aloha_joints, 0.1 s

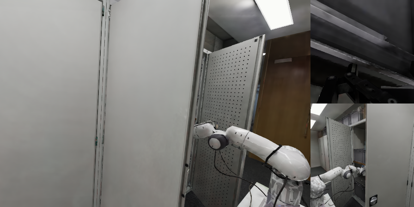R joints 9 76 -1 -41 14 159 -34, 936 146 307, 64 17 -75, -46 87 -19, 86. Camera -48 903 835, 80 -59 -9, -58 -81 9
[0.161, 1.330, -0.011, -0.712, 0.253, 2.768, -0.598, 0.98]

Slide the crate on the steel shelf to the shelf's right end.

[0.170, 1.324, -0.016, -0.773, 0.260, 2.784, -0.544, 0.98]
